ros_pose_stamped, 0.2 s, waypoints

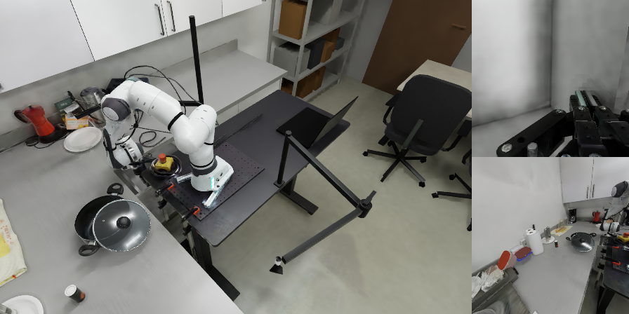R 155 -345 -99, 2 48 -88, 1 88 48, 0. Camera 498 707 1187, -50 -48 -72, -70 72 0
pose: {position: {x: 0.1548, y: -0.3450, z: -0.0989}, orientation: {x: 0.009, y: 0.969, z: 0.246, w: 0.008}}
gripper: {position: 0.0003}

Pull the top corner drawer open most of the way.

pose: {position: {x: 0.1504, y: -0.3096, z: -0.1158}, orientation: {x: 0.007, y: 0.949, z: 0.316, w: 0.002}}
